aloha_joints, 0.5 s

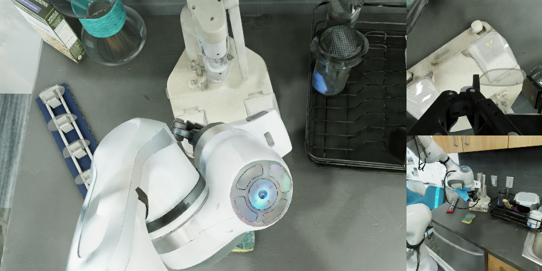R joints 76 6 -67 -138 68 163 -34, 575 75 127, 46 28 -84, 20 89 40, 57. Camera 323 -10 888, 31 11 -95, 3 -99 -10
[1.331, 0.111, -1.174, -2.414, 1.180, 2.839, -0.598, 0.63]

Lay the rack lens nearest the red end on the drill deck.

[1.133, 0.286, -1.029, -2.287, 1.571, 2.814, -1.363, 0.18]
